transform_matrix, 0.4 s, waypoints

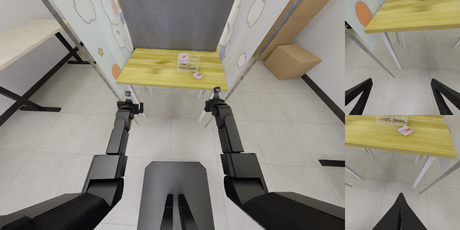R 607 -204 99, 81 5 -58, 7 -100 1, 0. L 601 289 82, 84 12 -53, 4 -99 -16, 99. Base. Camera 217 23 596, 50 1 -86, 1 -100 -1
right matrix: 0.582 0.069 0.810 0.607 0.052 -0.998 0.047 -0.204 0.812 0.014 -0.584 0.099; gripper: 0.000
left matrix: 0.547 0.044 0.836 0.601 -0.110 -0.986 0.124 0.289 0.830 -0.160 -0.534 0.082; gripper: 0.099
base: 0.000 0.000 0.000

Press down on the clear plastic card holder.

right matrix: 0.577 0.076 0.813 0.610 0.051 -0.997 0.057 -0.200 0.815 0.008 -0.579 0.103
